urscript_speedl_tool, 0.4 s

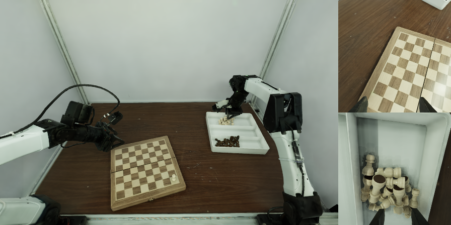R 331 588 697, -12 98 18, -1 -18 98, 34. L -213 494 444, 59 67 44, 61 -1 -79, 60. Camera 656, 0 63 78, 100 1 0

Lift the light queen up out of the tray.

speedl(in_tool([0.000, 0.002, 0.035, 0.00, 0.00, 0.00]), a=5) # right
rq_move(160) # right
speedl(in_tool([0.000, 0.000, 0.000, 0.00, 0.00, 0.00]), a=5) # left
rq_move(92) # left
